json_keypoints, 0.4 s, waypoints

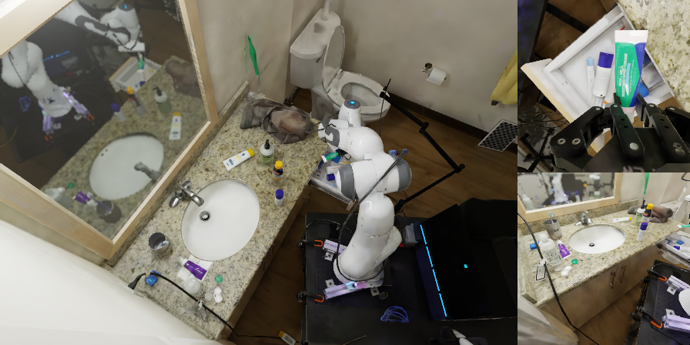R 540 42 69, -8 -4 -100, 89 44 -9, 25. Camera -328 379 1484, 46 3 -89, 6 -100 -1
{"arm": {"points": [549.2, 47.3, 188.7, 519.7, 32.3, 71.2, 559.8, 52.2, 67.2]}}

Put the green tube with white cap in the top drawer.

{"arm": {"points": [578.0, 13.0, 121.8, 566.7, 5.6, 2.2, 583.8, 16.0, 1.6]}}
